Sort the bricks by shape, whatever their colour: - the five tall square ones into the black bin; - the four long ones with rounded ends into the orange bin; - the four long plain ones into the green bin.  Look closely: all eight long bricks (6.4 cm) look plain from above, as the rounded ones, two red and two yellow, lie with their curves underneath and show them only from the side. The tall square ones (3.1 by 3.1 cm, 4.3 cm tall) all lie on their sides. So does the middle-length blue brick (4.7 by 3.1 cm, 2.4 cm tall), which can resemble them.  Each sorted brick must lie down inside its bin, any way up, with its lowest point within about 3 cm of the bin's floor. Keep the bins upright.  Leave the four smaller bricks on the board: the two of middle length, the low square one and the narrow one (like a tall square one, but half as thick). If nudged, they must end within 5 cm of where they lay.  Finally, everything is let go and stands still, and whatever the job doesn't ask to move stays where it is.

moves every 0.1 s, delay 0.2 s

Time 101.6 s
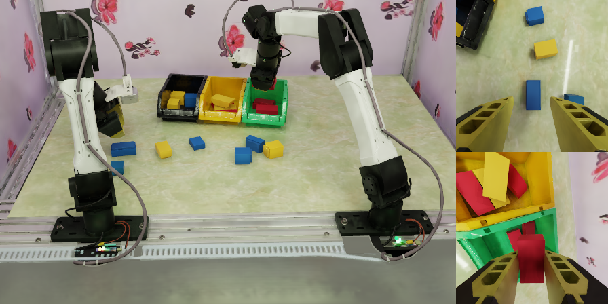C533 R525659584497588548529455585031 L432668533549587509518500402052

R505537519500505507490 L507536510503498500500
R505540516499502504490 L504538511502498500500
R501529509 L502529510
R498518503499499502490 L502520509501498500500
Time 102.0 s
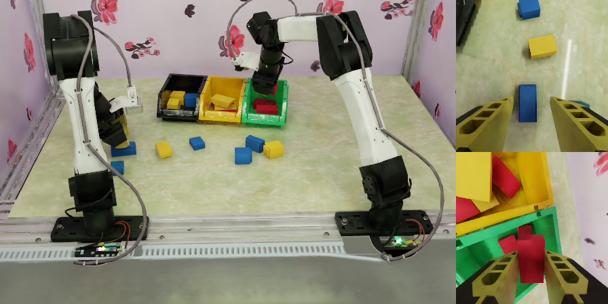C533 R527668590495588548536456583031 L435676531549587508517499402052

R497508500 L502511509
R496504500 L501508509
R497503500 L501507508
R497503500 L501506507
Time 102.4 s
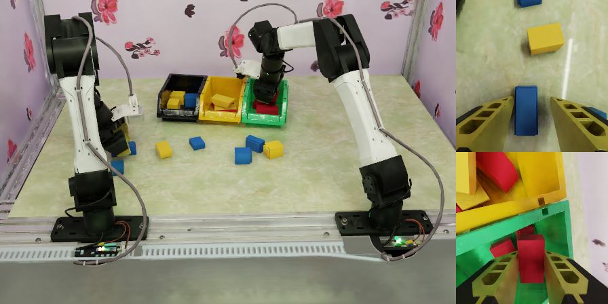C533 R528672591496588548536457583031 L435680531549587508518500402052

R497503499 L501506507
R497503499 L502506507
R497503499499499502514 L502505506
R499504498499499501512 L501502505
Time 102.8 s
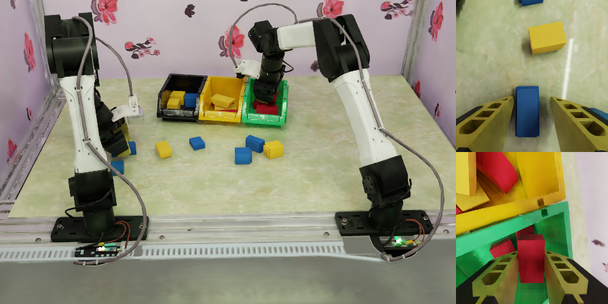C533 R527671591495588548536457583031 L435681532549587508518499402052

R499492498500499501508 L500500503501499500467
R500480498 L500500502501500499467
R501462495501500501500 L500500501500500499483
R502445491502500501500 L500500500500500499490
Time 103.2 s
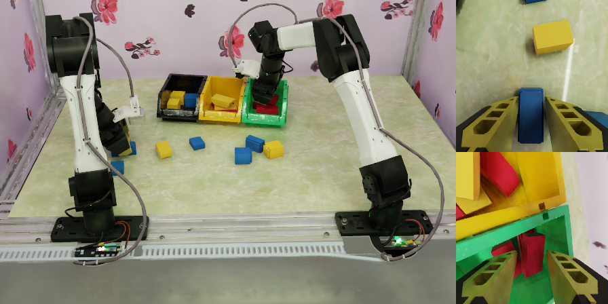C533 R526672591493588548536458583042 L435682533548587509519500402031

R499436484502501502500 L500488501501500500490
R496430477501502502500 L499476503502500500490
R494425476502503505506 L500459499500500500490
R495425477503505507506 L501443495499499500490
